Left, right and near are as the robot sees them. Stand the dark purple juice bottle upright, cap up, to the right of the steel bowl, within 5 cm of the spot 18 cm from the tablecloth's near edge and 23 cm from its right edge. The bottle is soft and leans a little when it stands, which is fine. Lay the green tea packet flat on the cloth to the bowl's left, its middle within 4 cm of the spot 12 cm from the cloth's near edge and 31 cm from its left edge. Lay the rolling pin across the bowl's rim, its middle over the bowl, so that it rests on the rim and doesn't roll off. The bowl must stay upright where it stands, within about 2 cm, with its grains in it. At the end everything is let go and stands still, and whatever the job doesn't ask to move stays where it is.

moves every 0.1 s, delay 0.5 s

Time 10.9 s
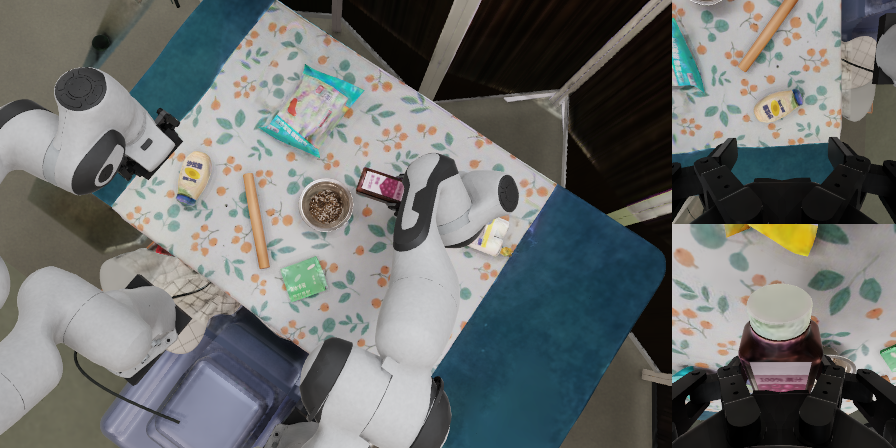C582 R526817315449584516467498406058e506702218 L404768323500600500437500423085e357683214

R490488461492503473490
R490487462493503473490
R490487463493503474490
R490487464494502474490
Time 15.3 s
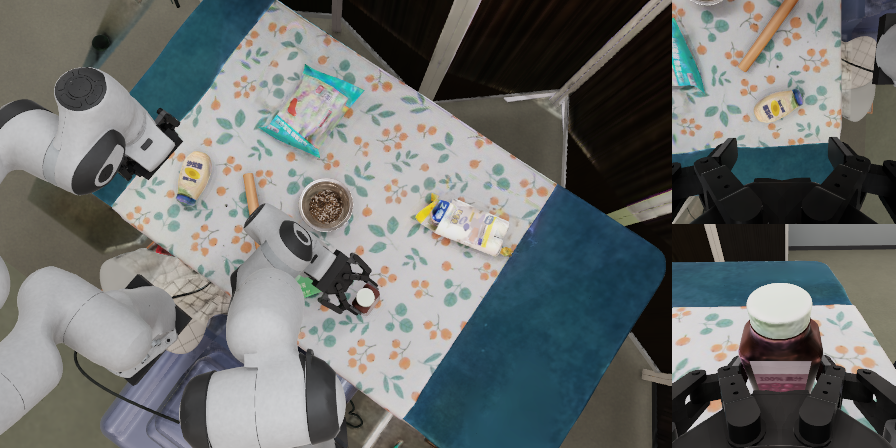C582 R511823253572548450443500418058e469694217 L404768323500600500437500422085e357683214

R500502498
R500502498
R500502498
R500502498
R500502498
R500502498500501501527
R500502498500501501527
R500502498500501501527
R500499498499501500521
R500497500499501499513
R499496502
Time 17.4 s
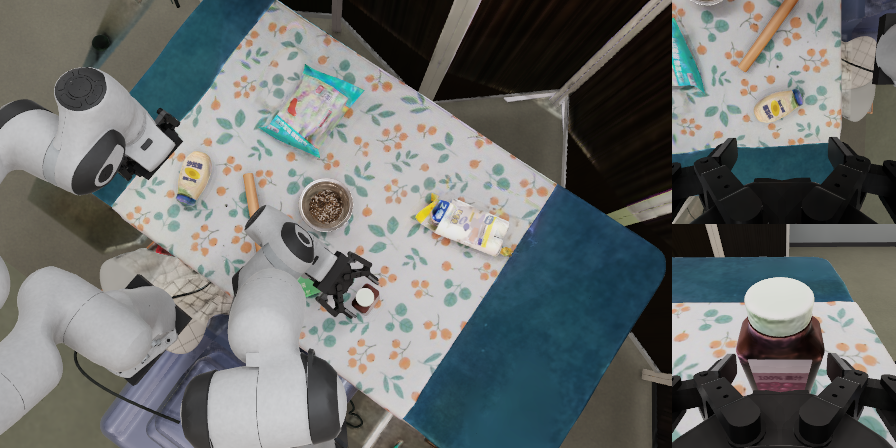C582 R511825253572549450443500418085e469694217 L404768323500600500437500422085e357683214

hold
hold
hold
hold
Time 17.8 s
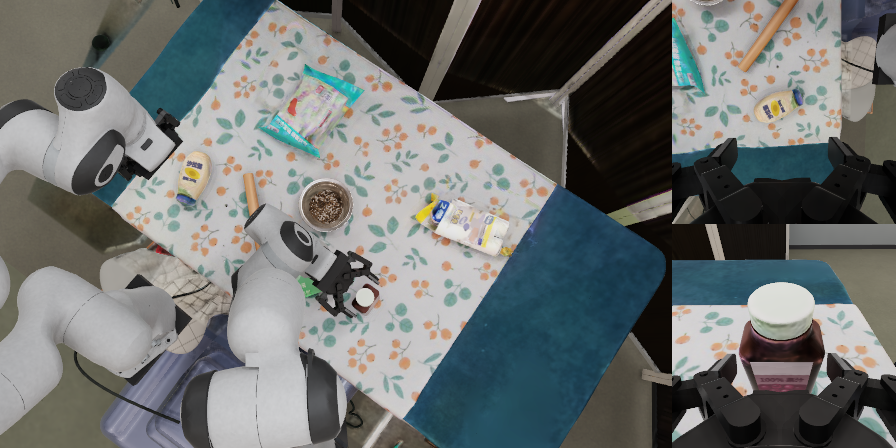C582 R511824253572548450443500418085e469694217 L404768323500600500437500422085e357683214

R492495506 L486500505
R483489513 L471500509
R475483519 L457500513
R478485517 L460499513
R479481516 L456499514
R481477515 L454497515501503502500
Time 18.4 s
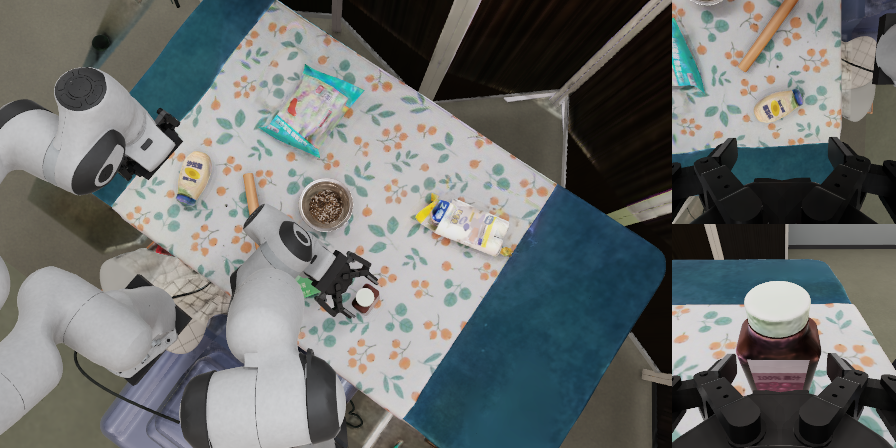C582 R511824253572548450443500418085e468694217 L404768323500600500437500422085e357683214

R481471515 L449497517501503502500
R485475512 L457496515501503502500
R485468512503500501471 L470496511501503502500
R485463511504501502471 L482497508501503503500
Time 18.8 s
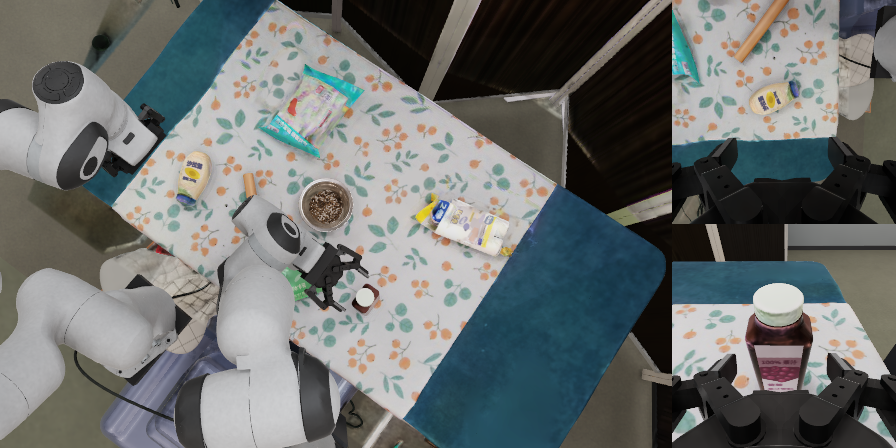C582 R505821257572548449442500418085e467694217 L397769325502600499439500421085e357683214

R487463509504502503474 L489498506500503503500
R480472514509505506483 L491498506500503503500
R474483518513509508491 L491498506500503503500
R469494523517512510500 L491498506500503503500
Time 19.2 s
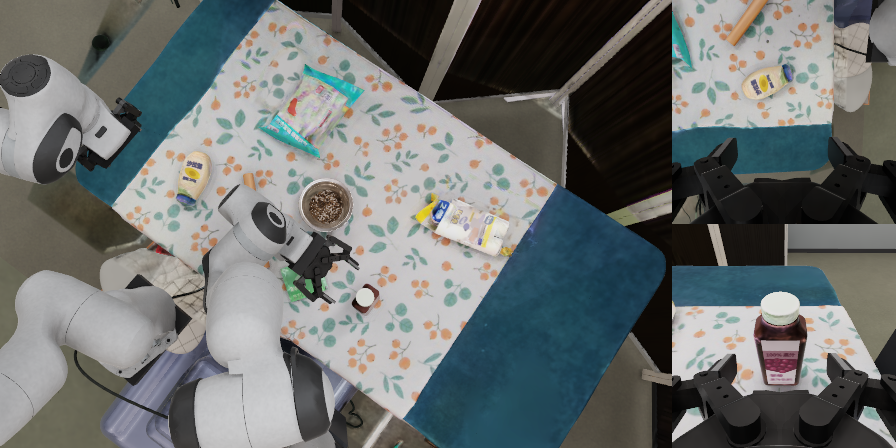C582 R499814261572547449443499418084e465694216 L385769328502600500439501421085e357684213

R466501526520514511500 L493498505500502502500
R465506529523515511500 L495499504
R465508530524516512500 L498500503
R465508530524516512500
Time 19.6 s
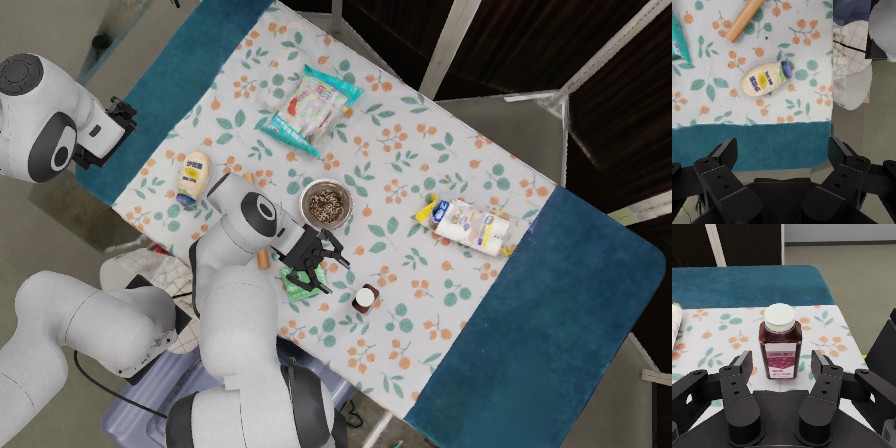C582 R493806265568552449440501420056e465691212 L384769328502600500438501421085e357684213

R465507530524517512500
R465506530524517511500 L502500500
R465505530524517511500
R465504530524517511500
